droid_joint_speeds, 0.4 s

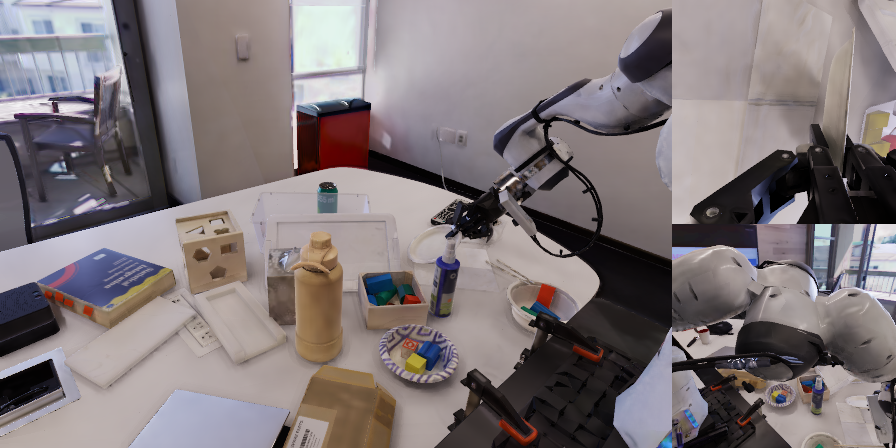R joints -67 73 27 -76 20 129 -35, 557 -378 81, 40 57 -72, 42 58 70, 11. Camera 35 516 639, 65 -60 -47, -67 -75 2

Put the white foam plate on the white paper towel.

[0.00, 0.01, 0.00, 0.01, -0.01, 0.00, 0.00, 0.87]
